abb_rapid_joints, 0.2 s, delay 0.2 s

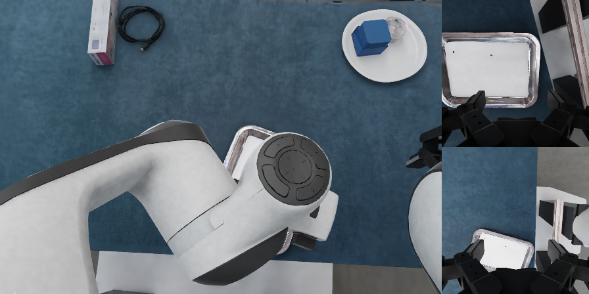R joints -3 -42 -6 -155 -3 111 38, 312 -301 299, -4 2 -100, -100 -2 4, 85. L joints -31 -2 -19 -145 0 143 10, 294 -95 147, 1 2 -100, -96 27 0, 84. Camera 208 -41 794, 29 3 -96, 9 -100 0
T_ROB_R: MoveAbsJ [-3.1,-41.9,-5.7,-154.8,-3.5,110.9,38.0], vmax, fine, tool0;
T_ROB_R: g_MoveTo 85.0;
T_ROB_L: MoveAbsJ [-30.9,-2.4,-18.9,-145.3,0.4,142.7,10.3], vmax, fine, tool0;
T_ROB_L: g_MoveTo 84.3;

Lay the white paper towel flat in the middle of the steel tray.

T_ROB_L: MoveAbsJ [-30.4,-3.9,-18.5,-142.3,-1.7,138.4,13.5], vmax, fine, tool0;
T_ROB_L: g_MoveTo 84.9;
